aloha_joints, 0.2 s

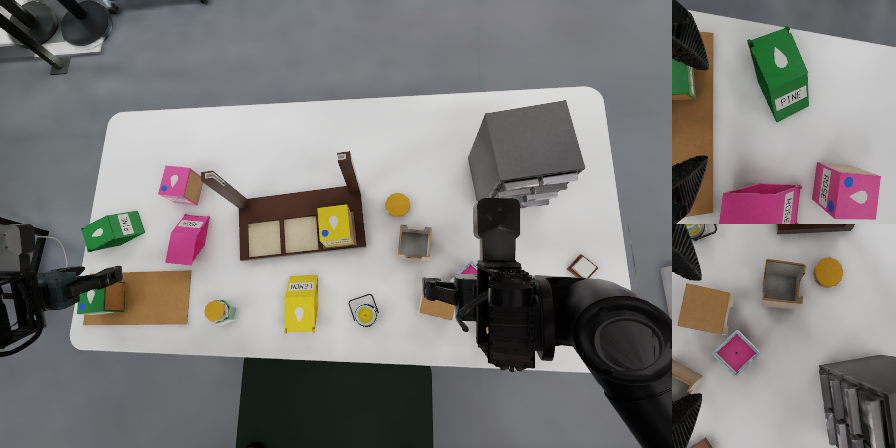R joints -26 -71 23 -115 -145 57 -78, 380 -315 168, 25 0 -97, 0 -100 0, 95. L joints 33 88 18 -117 114 39 39, 393 407 106, 40 4 -91, 5 -100 -3, 78. Camera 305 -201 861, 24 16 -96, 4 -99 -15
[0.582, 1.542, 0.314, -2.039, 1.994, 0.685, 0.686, 0.82, -0.447, -1.231, 0.402, -2.015, -2.528, 0.998, -1.368, 1.00]

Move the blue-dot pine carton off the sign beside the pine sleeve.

[0.552, 1.212, 0.468, -2.102, 1.871, 0.937, 0.762, 0.83, -0.447, -1.231, 0.402, -2.015, -2.528, 0.998, -1.368, 1.00]
